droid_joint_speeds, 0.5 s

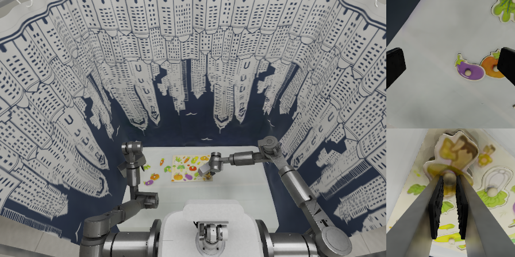R joints -6 102 -27 -68 -96 -56 50, 527 -35 41, 17 11 -98, -58 82 -1, 11. L joints -121 -100 91 -105 14 135 -39, 478 442 105, 0 3 -100, 69 -72 -2, 94. Camera -114 46 1277, 65 1 -76, 1 -100 -1

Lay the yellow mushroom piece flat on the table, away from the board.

[0.05, -0.05, 0.11, -0.07, -0.02, -0.10, 0.00, 0.93, 0.00, 0.00, 0.00, 0.00, 0.00, 0.00, 0.00, 0.00]
